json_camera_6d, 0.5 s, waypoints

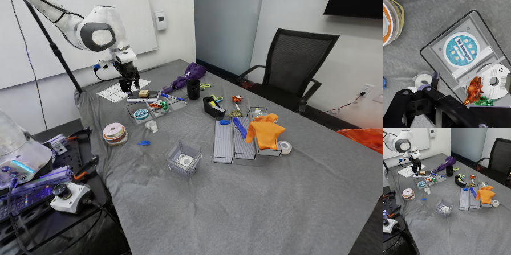R -282 -172 787, 6 74 67, 13 -67 73, 85. Camera 537, -6 -74 -68
{"arm": {"position": [-0.282, -0.172, 0.787], "rotation": [-0.989, -0.042, 0.141, 0.132, -0.671, 0.730], "gripper": 0.085}}

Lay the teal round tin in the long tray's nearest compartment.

{"arm": {"position": [-0.283, -0.166, 0.791], "rotation": [-0.990, -0.045, 0.131, 0.127, -0.672, 0.730], "gripper": 0.085}}
